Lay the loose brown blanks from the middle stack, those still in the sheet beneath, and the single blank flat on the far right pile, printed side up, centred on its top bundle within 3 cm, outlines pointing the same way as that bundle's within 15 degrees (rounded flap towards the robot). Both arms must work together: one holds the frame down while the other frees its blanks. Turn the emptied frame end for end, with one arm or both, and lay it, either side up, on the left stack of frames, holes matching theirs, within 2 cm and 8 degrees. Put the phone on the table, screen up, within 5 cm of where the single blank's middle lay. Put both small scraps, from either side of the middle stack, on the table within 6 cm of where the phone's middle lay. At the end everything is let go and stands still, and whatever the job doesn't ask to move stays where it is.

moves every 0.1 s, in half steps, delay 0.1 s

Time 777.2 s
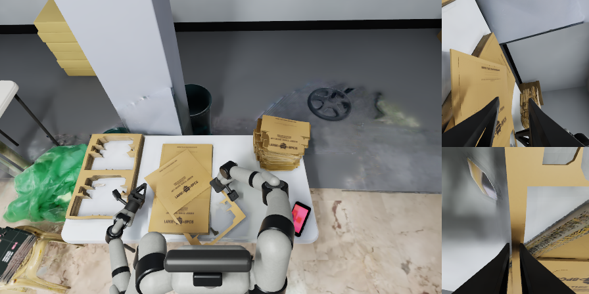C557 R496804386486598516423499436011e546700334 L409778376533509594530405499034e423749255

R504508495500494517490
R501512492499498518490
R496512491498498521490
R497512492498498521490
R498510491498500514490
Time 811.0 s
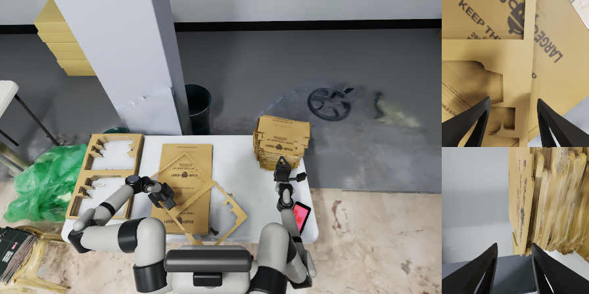C557 R573773409509516598499599484039e569748277 L433797360517597481426499433055e395702300

L497506500
L497506500
hold
hold
hold
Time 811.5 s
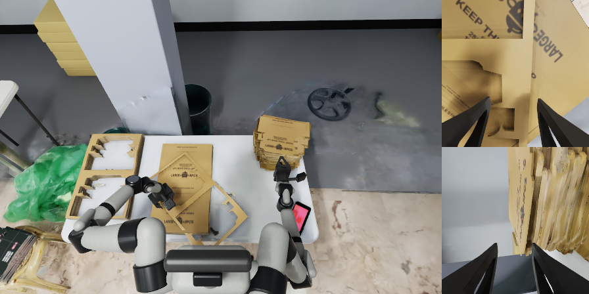C557 R573773409508516598498599484039e569748277 L433797360517597481426500433055e395702300

hold
R493498510495494486461
R487496522491488472461
R484490532493486463476
R482484533494486465500
R484488532492486466500
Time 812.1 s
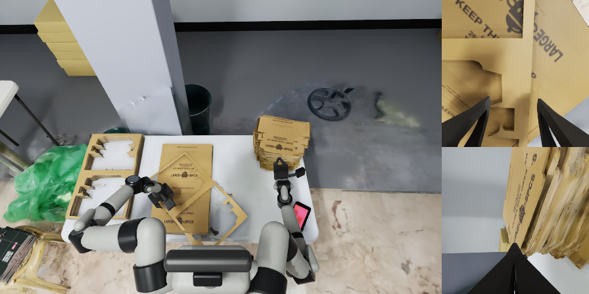C557 R571774412505520598518596479000e572745282 L432797360517597481426500433055e395702300

R485490531491486464500e535458544
R484490532493486463500e533456545
R489484533494486462500
R494484532494488465500
R491486532494486465500
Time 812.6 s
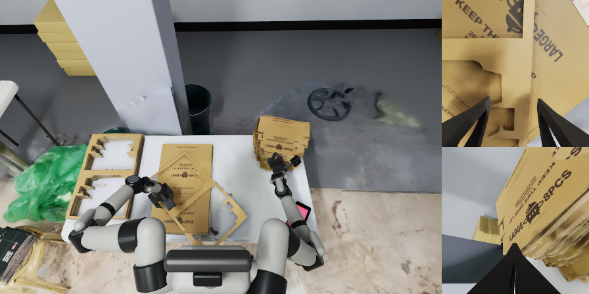C557 R567774418501527596547585476000e577738291 L432798360517597481426500433055e395702300

R484492529493486468500
R489494528493488468500
R489492528493488470500e507462542
R485490531494488472500e505460544
R489486533495486469500
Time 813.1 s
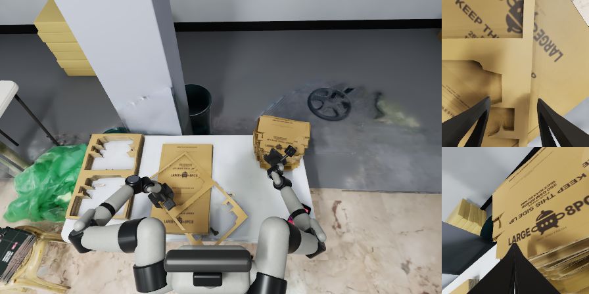C557 R564774425500534594571566476000e578731300 L432798360517597481426500433055e395702300

R496488535494488465500
R488492534494486465500
R481496534493484468500
R489498536492484466500
R491498539492484466500
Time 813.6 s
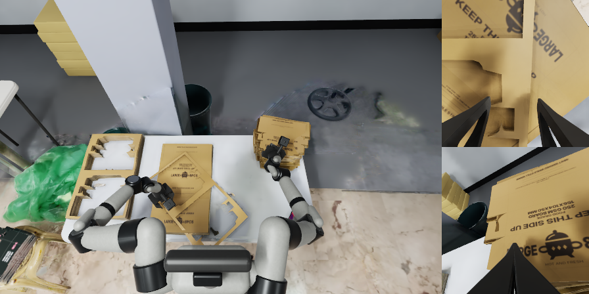C557 R563774433501542591591536482000e575723311 L432798360517597481426500433055e395702300

R488496541493484468500
R485496541495484466500
R485500536496484471500
R485502534495486474500
R487512522497490482500
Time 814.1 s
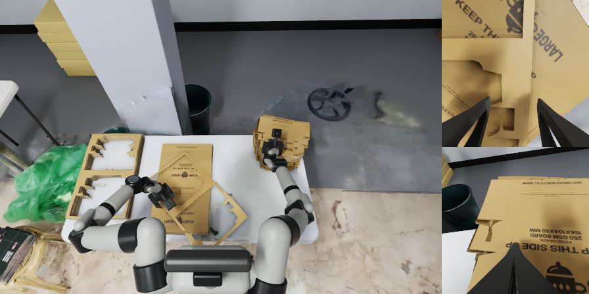C557 R564776441505547588599506491000e567717322 L432798360517597481426500433055e395702300

R485518514498492491500
R487518510
R495518506
R501516502
R506516495
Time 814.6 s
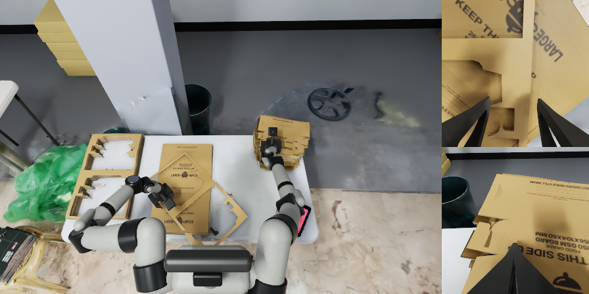C557 R563779445505547588600499495000e561716327 L432798360517597481426500433055e395702300

R511516494
R515516494
R518516494
R521514494
R522514493
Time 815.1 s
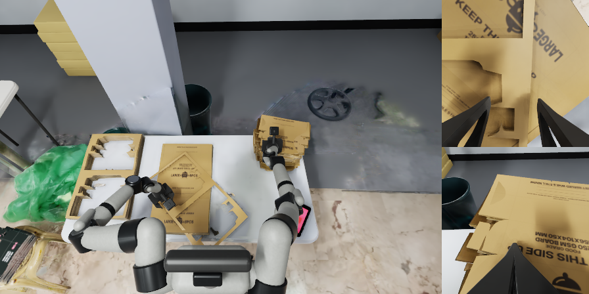C557 R564779446504546588600500496000e560715327 L432798360517597481426500433055e395702300

R521514494
R515498494
R507480492
R500472480494492499500
R497468472496484498500
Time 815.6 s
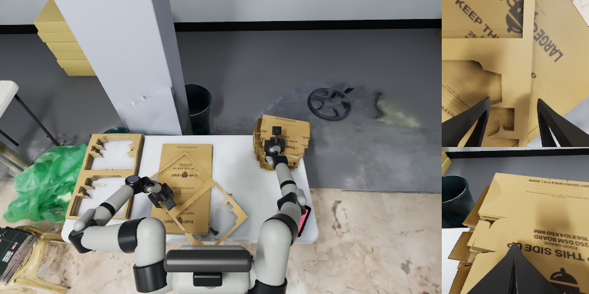C557 R566778444503549587600500497000e563714326 L432798360517597481426500433055e395702300

R499478456492476496500
R500490443489470496500
R496492438488468497500
R493488440488468497500
R489486446489470498500
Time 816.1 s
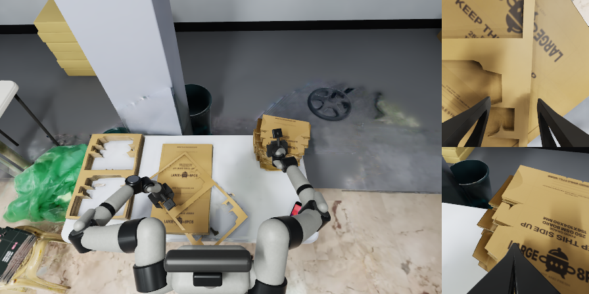C557 R563773433484556582598498520000e579708317 L432798360517597481426500433055e395702300

R489484456492474499500
R492482466494478499500
R494488479497488500500
R494492482496490498500
R487494480494488499500
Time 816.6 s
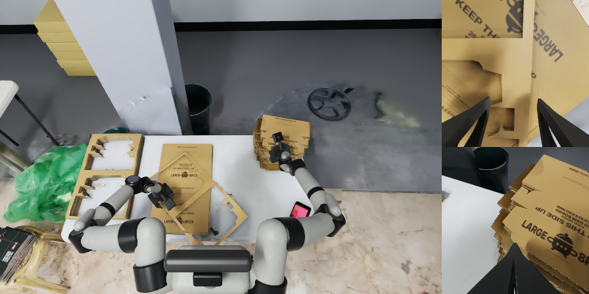C557 R562771424472560575593499536000e585702312 L432798360517597481426500433055e395702300

R488492481496486501500
R494492485498490501500
R494494485497490500500
R491494484497490500500
R492492486497490500500
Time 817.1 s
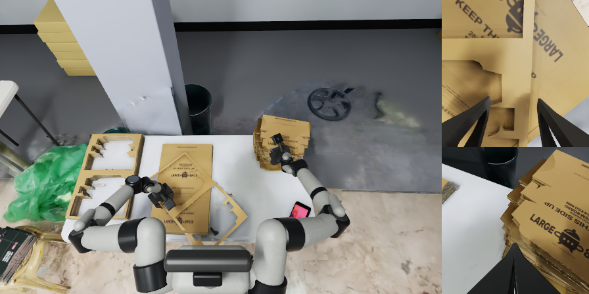C557 R561771420467563570590500543000e587699310 L432798360517597481426500433055e395702300

R492492486497490500500
R494496489499494498500
R494496495
R495498496
R495498496
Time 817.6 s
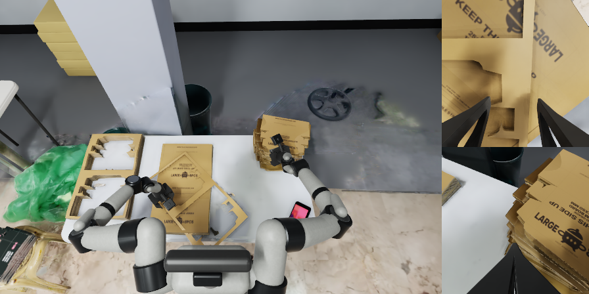C557 R560770418464564568588500547000e588697309 L432798360517597481426500433055e395702300

R495498496
R495498496
R496498498
R497496500
hold
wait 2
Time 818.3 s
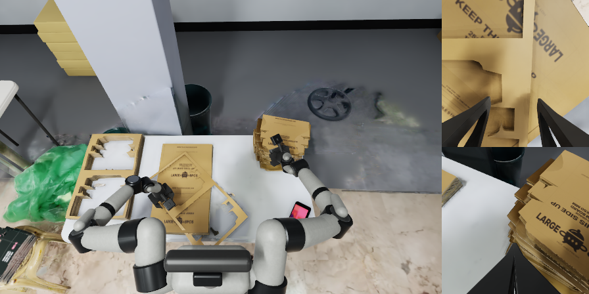C557 R560770418464564568588500547000e588697309 L432798360517597481426500433055e395702300

hold
L500504497
L502506496
L502510496
L504512495500498500500
L504512495
L501512494
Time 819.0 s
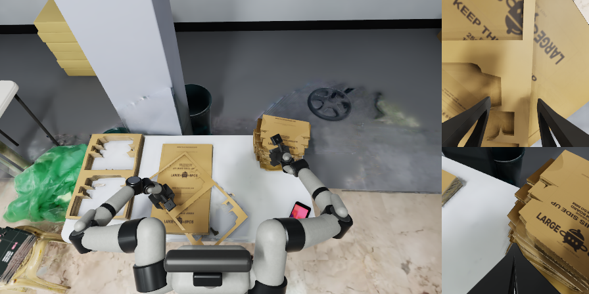C557 R560770418464564568588500547000e588697309 L433799359517597481426500433055e395703300

L502510496500496500500
L502512496
L503514498
L502516499
L500518500
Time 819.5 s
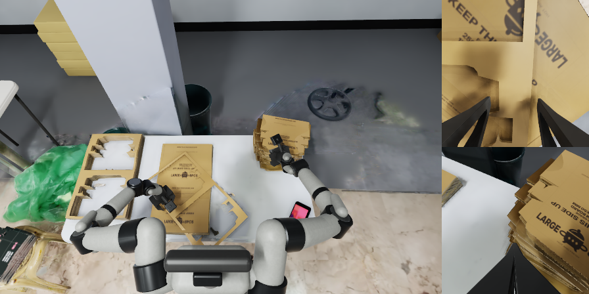C557 R560770418464564568588500547000e588697309 L433802358518597481427500432055e395704300

L499516498
L500510497500500500485
L500504500500500500485
L500502500500500500493
hold
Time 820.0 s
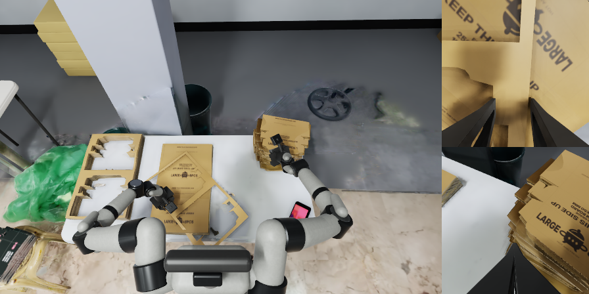C557 R560770418464564568588500547000e588697309 L433804358518597481427500432039e396706300

hold
hold
R499504488499492498500 L499502498500500500484
R498508477498484497500 L499502498500500500484
R499510471496480495500 L499502498500500500487
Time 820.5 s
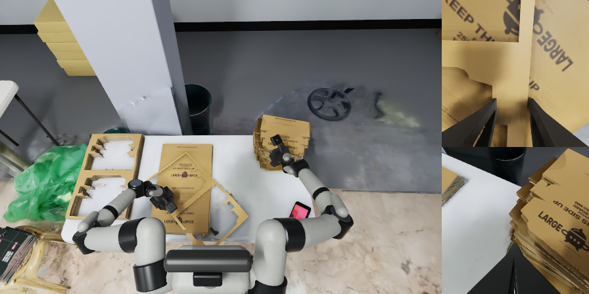C557 R559770417463565567587500549000e589697309 L433804358518597481427500432037e396706300

R499504476498482494500 L499502498500500500488
R495502476498480494500 L499502498500500500488
R494502475498480494500
R497504472498480494500
R497504475498482494500
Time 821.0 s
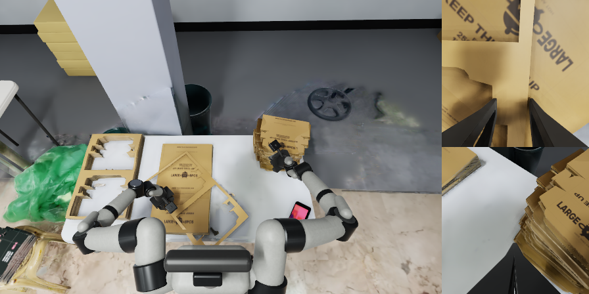C557 R558773410456569557578498563000e590694307 L433804358518597481427500432037e396706300

R498504481499484496500 L499490498
R496502485499486496500 L499478498
R497502482498486497500 L498466501
R496504481498486497500 L501462502
R497502482499486496500 L502458506
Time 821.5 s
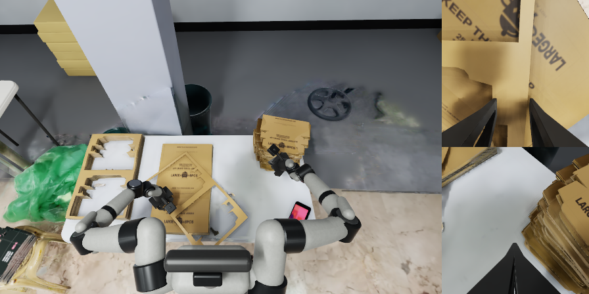C557 R558775403451572548567496574000e592692305 L433802357518597481427500432037e395704299

R498502484499488496500 L499462506
R496502485498486497500 L500464503
R496502485498486497500 L501464502
R498502484499486496500 L501460502
R501504482499486496500 L500460503
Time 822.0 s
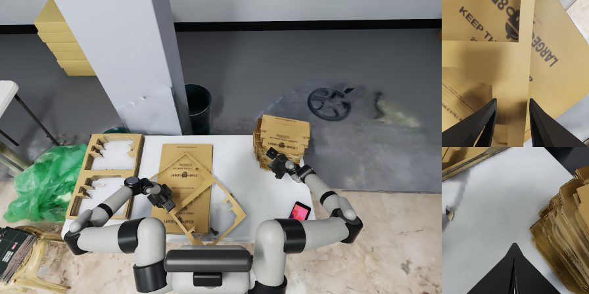C557 R557776399448575541558496581000e592691304 L433794358518597482427501432037e393699298

R498504481498486497500 L501460502
R498502484498488497500 L501464502
R495502484500488497500 L501464502
R495502484500486497500 L501462502
R496504481499486496500 L504460502
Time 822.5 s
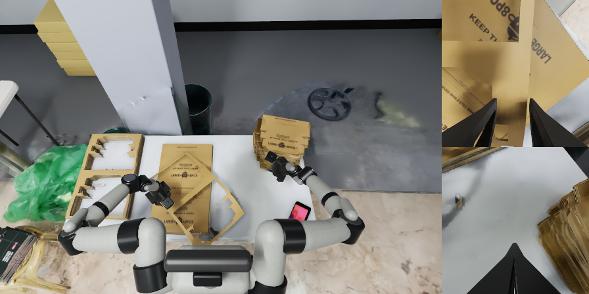C557 R556777394446577534549495587000e593690304 L433787358518597482427501432037e392694297

R497504482499486496500 L504462502
R496502485500488497500 L501466502
R496502488500488497500 L500468500
R496502488499490498500 L502472499
R496502491499492498500 L504472499
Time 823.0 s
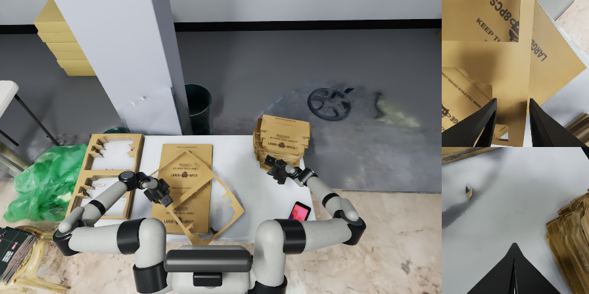C557 R555778390445579528539495592000e593689303 L432781358518597482427501432037e391690296

R498502491500492497500 L504474499
R496500491500492497500 L503476500
R496500491502492499500 L503476500
R495500494502492499500 L503478500
R498502494502494499500 L504478499
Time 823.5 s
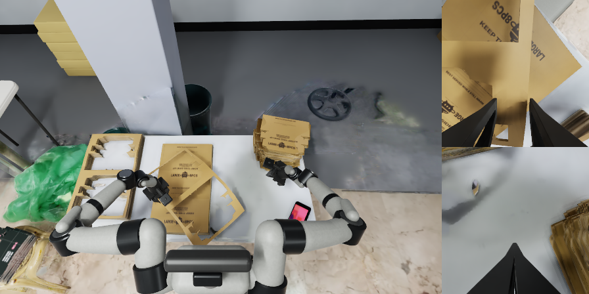C557 R555779388445580525534494594000e593689303 L432777358517597482427501432037e390687296

R497502492499494498500 L504480499
R497502492499494498500 L504480499
R497502492502494499500 L503482500
R496500495 L504480499
R498500494502494499500 L504480499
